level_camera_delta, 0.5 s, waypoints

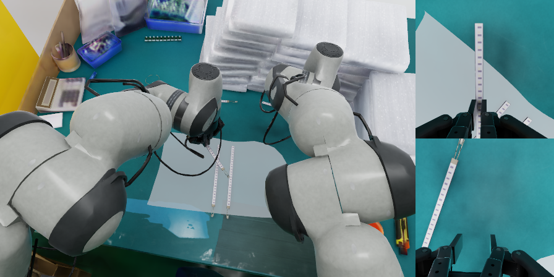R 307 904 571, 0 100 0, 1 0 -100, 41. L -7 897 485, 0 100 0, 85 0 52, 10. Camera 954, 0 87 49, 100 0 0

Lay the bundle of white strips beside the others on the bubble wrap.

R560500551500543500501 L511500444500543500490
